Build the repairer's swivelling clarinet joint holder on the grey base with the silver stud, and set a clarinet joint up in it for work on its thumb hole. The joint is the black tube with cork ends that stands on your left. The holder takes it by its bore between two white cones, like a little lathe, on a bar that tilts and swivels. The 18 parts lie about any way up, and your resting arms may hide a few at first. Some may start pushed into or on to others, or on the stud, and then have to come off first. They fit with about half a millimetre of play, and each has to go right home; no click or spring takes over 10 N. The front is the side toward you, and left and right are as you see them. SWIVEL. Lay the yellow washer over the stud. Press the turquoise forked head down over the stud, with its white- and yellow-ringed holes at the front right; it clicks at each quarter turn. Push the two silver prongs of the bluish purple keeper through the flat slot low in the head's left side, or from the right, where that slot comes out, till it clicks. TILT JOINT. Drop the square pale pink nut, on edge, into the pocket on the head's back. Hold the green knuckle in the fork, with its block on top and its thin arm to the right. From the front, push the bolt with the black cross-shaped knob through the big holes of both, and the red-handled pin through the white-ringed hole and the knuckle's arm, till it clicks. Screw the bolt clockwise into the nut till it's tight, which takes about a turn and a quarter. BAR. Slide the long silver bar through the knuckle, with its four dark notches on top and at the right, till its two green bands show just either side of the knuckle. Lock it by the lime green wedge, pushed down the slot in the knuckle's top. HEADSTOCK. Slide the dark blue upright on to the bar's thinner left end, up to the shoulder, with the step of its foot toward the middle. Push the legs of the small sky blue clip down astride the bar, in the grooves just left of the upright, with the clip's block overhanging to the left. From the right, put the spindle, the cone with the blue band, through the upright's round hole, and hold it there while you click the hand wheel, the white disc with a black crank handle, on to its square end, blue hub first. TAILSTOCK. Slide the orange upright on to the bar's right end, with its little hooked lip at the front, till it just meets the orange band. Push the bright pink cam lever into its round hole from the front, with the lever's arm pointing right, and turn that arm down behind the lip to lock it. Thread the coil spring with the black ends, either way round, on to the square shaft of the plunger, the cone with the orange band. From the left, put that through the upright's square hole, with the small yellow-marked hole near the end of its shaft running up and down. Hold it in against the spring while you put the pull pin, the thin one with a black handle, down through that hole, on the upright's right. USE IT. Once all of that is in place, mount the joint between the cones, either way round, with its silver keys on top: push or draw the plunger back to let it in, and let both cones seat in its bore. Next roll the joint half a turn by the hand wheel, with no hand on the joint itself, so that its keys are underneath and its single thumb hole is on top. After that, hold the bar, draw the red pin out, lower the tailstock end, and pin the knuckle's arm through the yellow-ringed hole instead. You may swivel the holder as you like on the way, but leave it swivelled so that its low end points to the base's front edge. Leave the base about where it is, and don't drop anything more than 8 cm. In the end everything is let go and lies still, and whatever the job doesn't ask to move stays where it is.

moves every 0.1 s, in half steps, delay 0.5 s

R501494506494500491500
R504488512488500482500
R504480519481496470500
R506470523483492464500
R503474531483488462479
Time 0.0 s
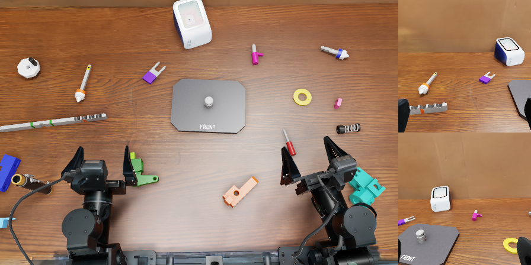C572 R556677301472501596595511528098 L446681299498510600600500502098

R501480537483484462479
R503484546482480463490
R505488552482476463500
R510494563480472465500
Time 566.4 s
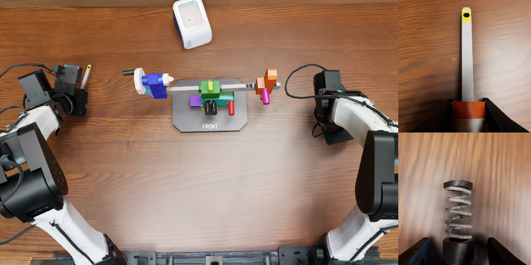C572 R597724324549587506515498401048 L414724351509578562599500485025

R499504497500500500478
R499504497499500502478
R499504497
R499504497
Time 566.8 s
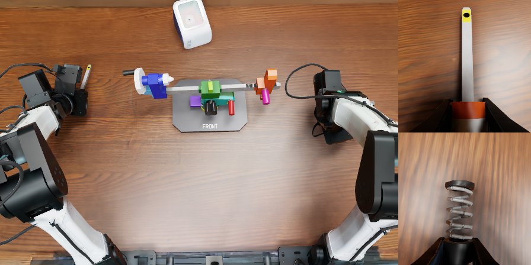C572 R597724325549587507515499401022 L414724351509578562599500485025

R499504497
R499504497
R499504497
R499504497
R499504497
R499504497
R498490499 L500488500
R499478502 L499478502
R497460505502498501490 L499458504
R493444510 L499444504
R485432526508482503490 L510422514505508503490
R477418545513468506490 L518404527509514504490
R472420551513460506490 L529388542513522506490
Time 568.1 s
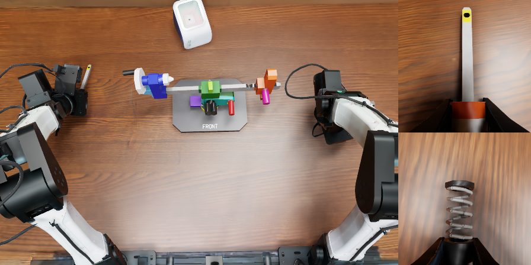C572 R597724325550587507515499401022 L414724351509578562599500485025

R472428548511458505490 L542372553520528506490
R472440541509460504490 L542368555524530507490
R470442540508460503490 L545368548523530506490
R467442541511460502490 L549370538521530505490
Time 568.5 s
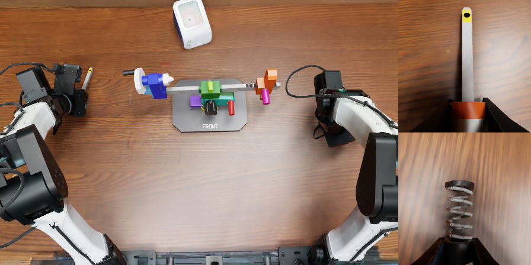C572 R597722322548588503518493402022 L415722349513582556599496484025

R466440542512460503490 L553368536521530505490
R473444540513470502490 L536386532523524506490
R472444537513470502490 L535384526524524504490
R471444538514468500490 L542382517522524503490
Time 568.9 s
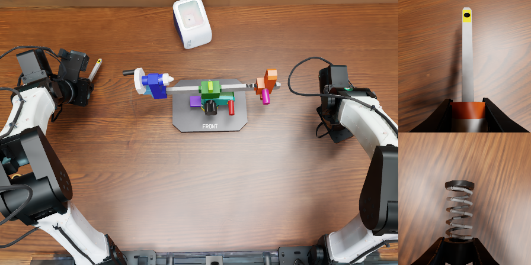C572 R594716325544589510535493407022 L422712353520583552596494473025

R467438541516462501490 L552372516522528503490
R472442534514470500490 L541386518524522504490
R472446530513470499490 L541384514525524503490
R470446530513468499490 L547384503522524500490
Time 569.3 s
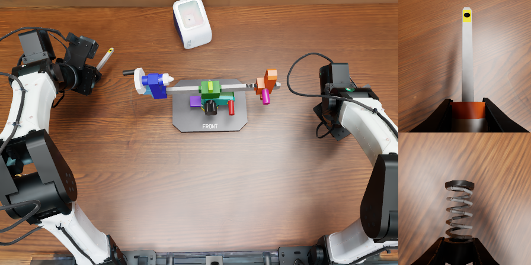C572 R591714327540590516550493414022 L430702356527583549592493460025

R466440532514464500490 L556374500522528500490
R471446528514470500490 L544390506523522501490
R470446526514470500490 L548390501526524501490
R469446525513466499490 L552394487523526499490
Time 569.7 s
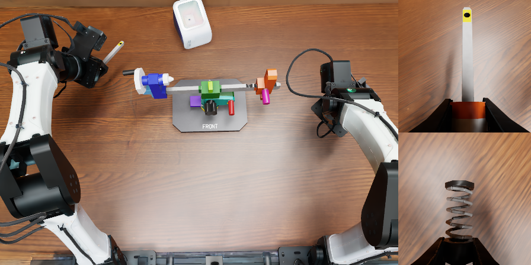C572 R589711329536590522562495422022 L437693356533582546587493450025

R466442525513462499490 L560384480523528499490
R471448521513470499490 L547394491524524500490
R468448522514470497490 L552398487526526498490
R465446522514466497490 L560406476524530497490
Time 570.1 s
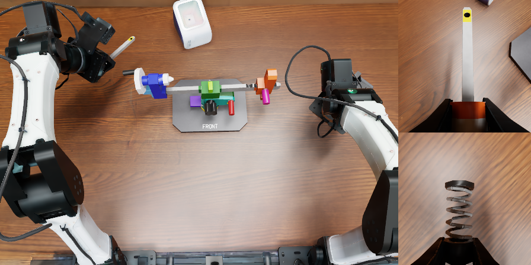C572 R586708331533590528572496431022 L444684355539582542581492441025

R464442521514462497490 L569408470522534496490
R462438520515460496490 L581410466526538494490
R459436521515456496490 L584418463527540492490
R462440517515460496490 L571430464524536493490
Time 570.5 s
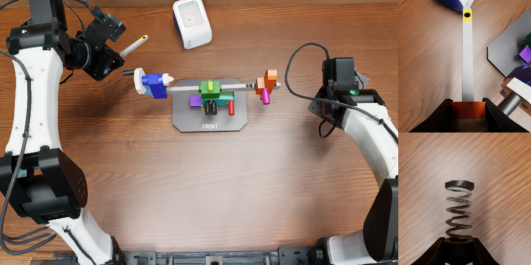C572 R584705333529590533581496442022 L452676352545581538573491432025

R462440517516458494490 L570450461523538491490
R460438516516456494490 L574468459521538490490
R462444513516460494490 L568478457520536489490
R460444512516460494490 L570486454518536488490
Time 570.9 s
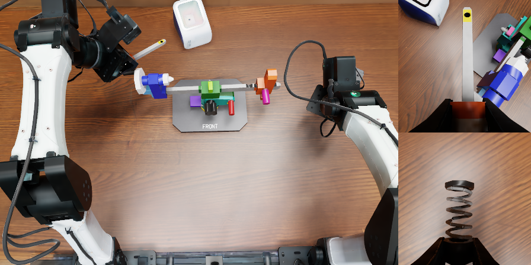C572 R580701335524589540589495456022 L462671347553579531561490422025

R459444511516458494490 L569492453519538486490
R461444507515462493490 L563490454518534488490
R459442506517460492490 L565490448519536486490
R458440508518458491490 L566490443520536485490
